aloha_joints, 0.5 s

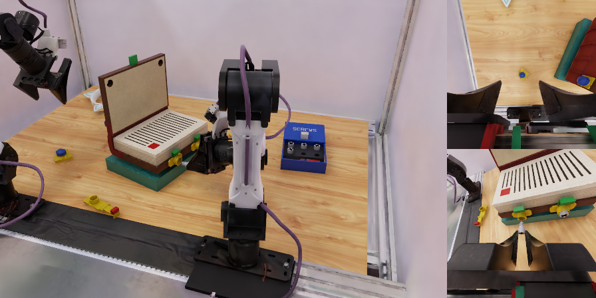R joints 13 83 14 42 -62 -10, 222 -108 70, 22 95 -23, 93 -28 -25, 16. L joints 7 62 60 -52 4 6, 257 327 186, 58 -1 -82, -1 -100 0, 89. Camera -556 -440 623, 81 26 -52, 30 -95 0
[0.127, 1.088, 1.044, -0.906, 0.077, 0.111, 0.99, 0.227, 1.457, 0.252, 0.725, -1.074, -0.171, 0.18]

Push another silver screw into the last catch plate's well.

[0.127, 1.088, 1.044, -0.906, 0.077, 0.111, 1.00, 0.271, 1.490, 0.257, 0.802, -1.022, -0.121, 0.00]
